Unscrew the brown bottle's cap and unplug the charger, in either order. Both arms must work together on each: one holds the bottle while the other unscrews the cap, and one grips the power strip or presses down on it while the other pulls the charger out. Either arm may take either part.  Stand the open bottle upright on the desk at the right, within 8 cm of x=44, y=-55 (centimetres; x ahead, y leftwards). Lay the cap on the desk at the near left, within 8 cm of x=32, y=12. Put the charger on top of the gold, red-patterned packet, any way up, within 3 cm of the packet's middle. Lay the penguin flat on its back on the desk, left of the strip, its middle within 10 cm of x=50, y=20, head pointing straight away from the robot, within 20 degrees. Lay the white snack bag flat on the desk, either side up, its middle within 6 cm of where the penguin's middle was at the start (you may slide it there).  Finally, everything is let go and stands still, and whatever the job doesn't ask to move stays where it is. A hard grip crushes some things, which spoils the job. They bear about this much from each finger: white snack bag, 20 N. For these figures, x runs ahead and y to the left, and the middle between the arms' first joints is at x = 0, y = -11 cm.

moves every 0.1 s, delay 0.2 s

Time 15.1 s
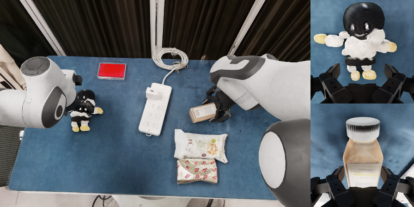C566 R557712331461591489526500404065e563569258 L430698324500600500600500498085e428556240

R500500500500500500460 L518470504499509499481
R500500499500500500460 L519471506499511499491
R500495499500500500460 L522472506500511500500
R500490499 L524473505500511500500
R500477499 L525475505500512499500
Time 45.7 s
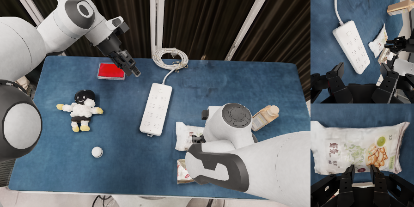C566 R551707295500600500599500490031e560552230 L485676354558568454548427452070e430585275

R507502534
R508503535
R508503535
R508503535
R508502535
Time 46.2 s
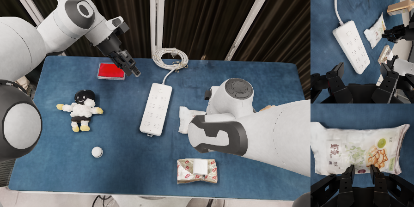C566 R555707314500600500599500490031e561557241 L485676354558568454548427452070e430585275

R508503534
R508503535
R508503535
R508503535
R508503535
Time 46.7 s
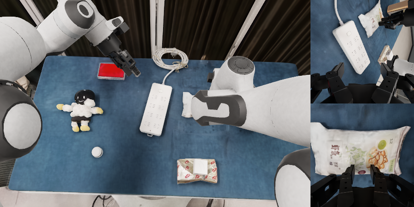C566 R559707332500600500599500490031e563562250 L485676354558568454548427452070e430585275

R508503534
R507503535
R506503529
R506503525
R504503515
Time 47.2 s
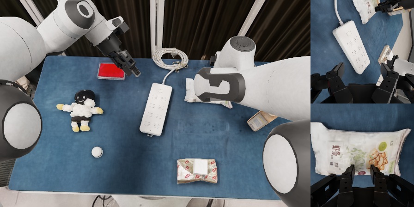C566 R563707349500600500599500490031e564569259 L485676354558568454548427452070e430585275

R503503510
R501498504
R501493502
R501479499500500500539
R500467496500500500539
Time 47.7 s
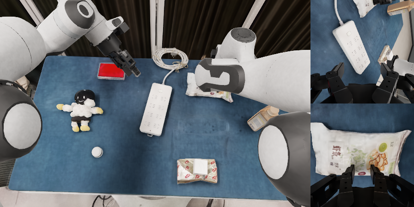C566 R565706355500600500599500490031e565572261 L485676354558568454548427452070e430585275

R500461493500500500535
R499464492499500501526
R499478494499500501516
R500487497500499501507
R499497498
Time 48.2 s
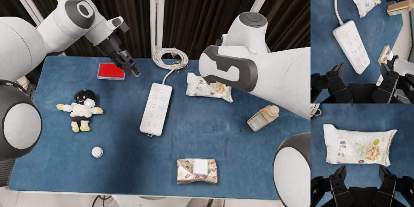C566 R565690353500600500599500489066e565565253 L485676354558568454548427452070e430585275

hold
hold
hold
hold
hold
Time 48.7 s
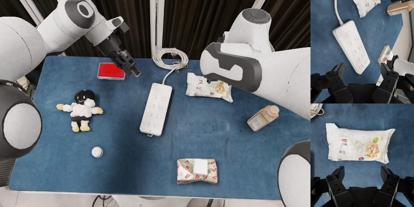C566 R565687353500600500600500490070e565563251 L485676354558568454548427452070e430585275

hold
hold
hold
hold
hold
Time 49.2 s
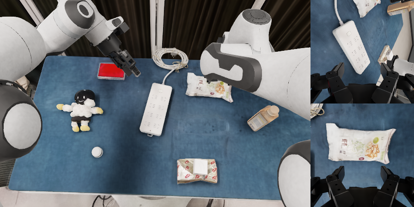C566 R565688353500600500600500490070e565563251 L485676354558568454548427452070e430585275

hold
hold
hold
hold
hold
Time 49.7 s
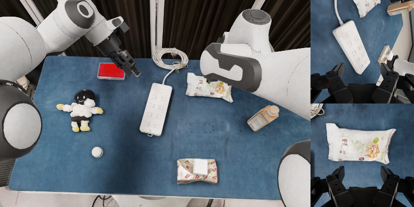C566 R565688353500600500600500490070e565563251 L485676354558568454548427452070e430585275

hold
hold
hold
hold
hold
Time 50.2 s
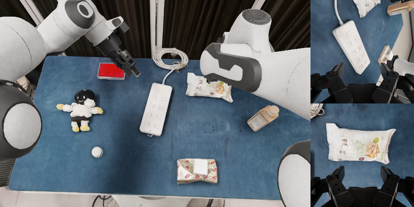C566 R565688353500600500600500490070e565563251 L485676354558568454548427452070e430585275

done
